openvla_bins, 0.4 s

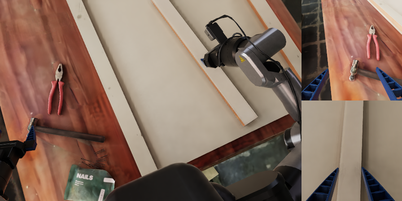R 214 -165 919, -28 -13 95, 80 -58 15, 51. L -437 101 803, -10 -60 79, 99 -13 3, 101. Camera 912, 0 -26 -96

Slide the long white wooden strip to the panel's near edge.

125 122 133 127 130 141 207 128 128 128 128 128 128 255
